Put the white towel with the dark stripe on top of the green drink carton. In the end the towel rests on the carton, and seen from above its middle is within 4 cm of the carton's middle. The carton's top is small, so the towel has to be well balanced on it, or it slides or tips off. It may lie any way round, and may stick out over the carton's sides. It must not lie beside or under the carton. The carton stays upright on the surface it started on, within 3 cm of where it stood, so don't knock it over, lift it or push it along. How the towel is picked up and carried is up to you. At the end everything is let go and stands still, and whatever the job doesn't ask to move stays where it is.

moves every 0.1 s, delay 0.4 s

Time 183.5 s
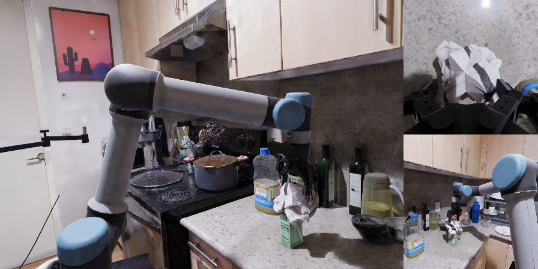C507 R569578446497600509453491588085

hold
hold
hold
hold
hold
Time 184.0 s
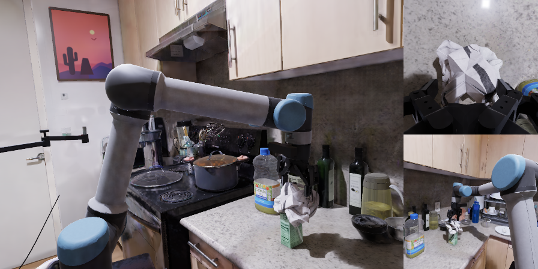C507 R570579445496600509453491588085

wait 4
R499499501
R499499502
R498499503
R498499503
R498499503
R498500502
R499500502
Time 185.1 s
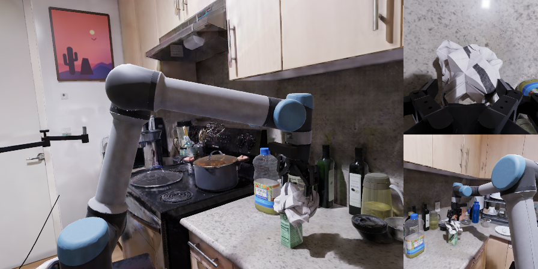C507 R570579445496600509453491588085

hold
hold
hold
hold
hold
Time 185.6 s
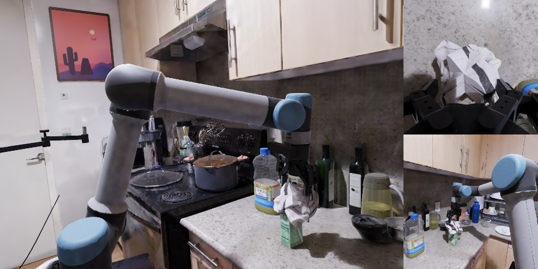C507 R569579446496600509453491588085

hold
hold
hold
hold
R500500500
R499499501
R499499502
R499499502
R499499502
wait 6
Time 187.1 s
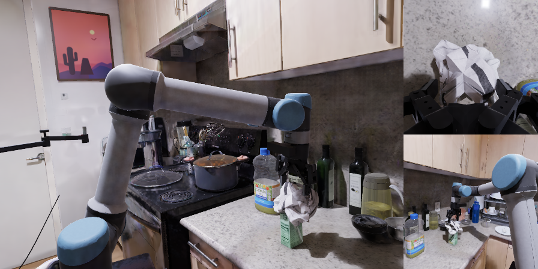C507 R569579447496600509453491588085

hold
hold
hold
hold
hold
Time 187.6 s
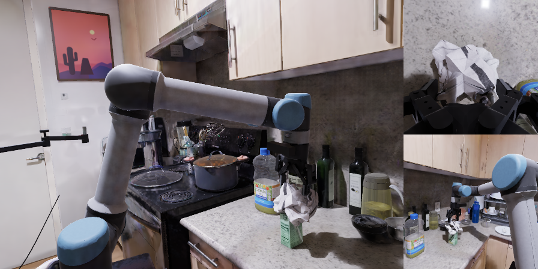C507 R569579447496600509453491588085

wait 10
R500500499
R501500498
R501500498
R501498497
R501497496
R501498497
R501498497
R500499498
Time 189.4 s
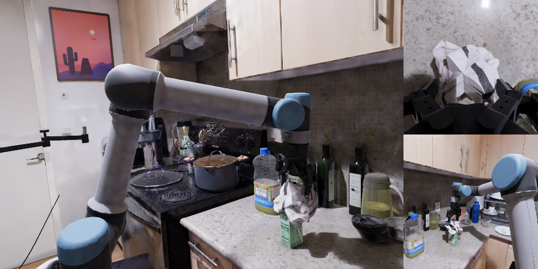C507 R569578447496600509453491588085

hold
hold
hold
hold
hold
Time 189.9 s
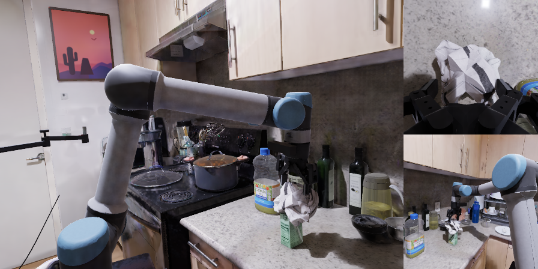C507 R569578446496600509453491588085

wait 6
R500498500
R500495500
R501491500
R501488499
R501483499
R502479498
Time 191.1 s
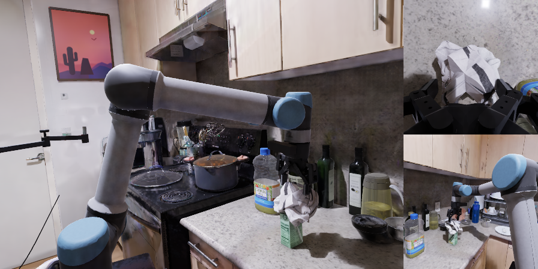C507 R569578446496600509453491588085

R500472497
R499467496
R493465494
R488465492
R483467490
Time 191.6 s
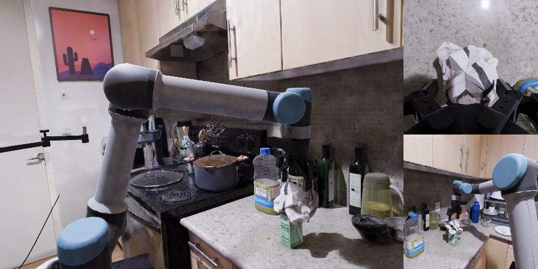C507 R569574446496600509454490588085

R479469489
R483477491
R488484494
R493492496
R496496498
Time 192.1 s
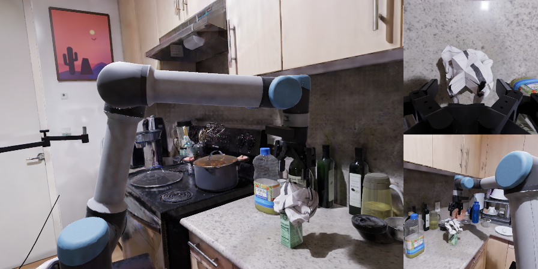C507 R566564444496600509454490588085

R498499499
hold
hold
hold
hold
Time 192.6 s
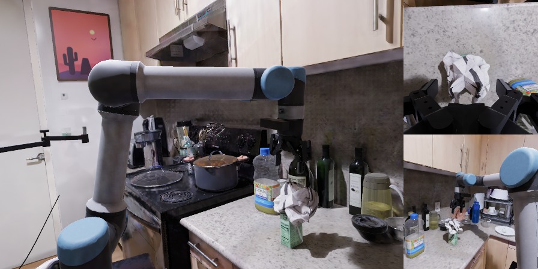C507 R563560442496600509453491588085

hold
hold
hold
hold
hold
